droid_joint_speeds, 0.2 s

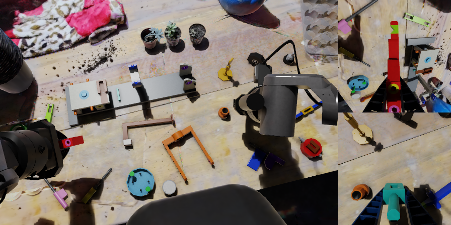R joints -87 -86 97 -126 -62 64 -2, 358 -303 51, 29 -15 -95, -27 -96 7, 34. L joints -101 96 -89 -135 -87 -60 116, 334 212 165, 27 -13 -96, 96 4 26, 20. Camera 144 -7 841, 30 -6 -95, -21 -98 0

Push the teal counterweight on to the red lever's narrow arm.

[0.00, -0.12, 0.14, -0.34, 0.57, -0.07, -0.54, 1.00, 0.01, -0.13, -0.02, 0.23, 0.26, -0.05, -0.79, 1.00]
